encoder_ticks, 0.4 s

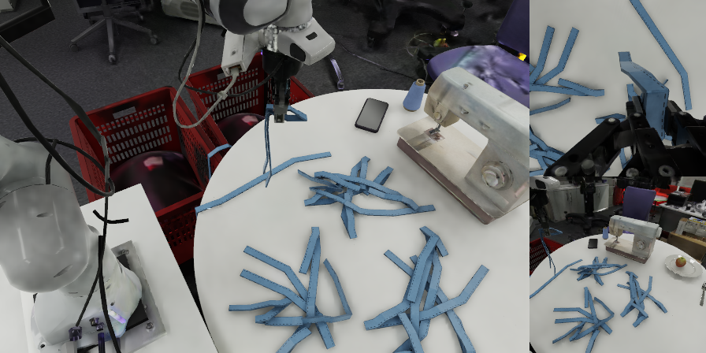R joints 1 -16 6 -134 2 118 35, 456 61 341, 0 1 -100, 50 87 1, 20. Camera 144 -432 843, 31 55 -77, 87 -49 0
2055,1866,2119,528,2075,3391,2448,20

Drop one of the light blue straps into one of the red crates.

2137,1944,2219,620,2123,3334,2551,0
